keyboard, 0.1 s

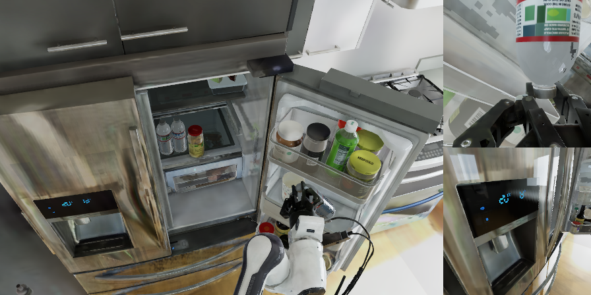R 241 861 639, 8 8 99, -76 65 1, 29. Camera 1235, 0 73 69, 100 0 0

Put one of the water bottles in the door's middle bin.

> d13 f8 w2 e1 j2 x28
